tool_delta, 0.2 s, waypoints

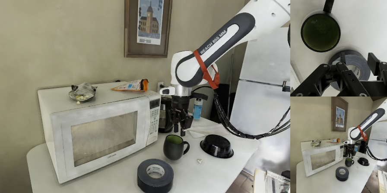R 171 343 605, 6 99 -11, 44 -12 -89, 43. Camera 534, 1 29 96, 100 -5 0

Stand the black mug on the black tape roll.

R529468525493500496501
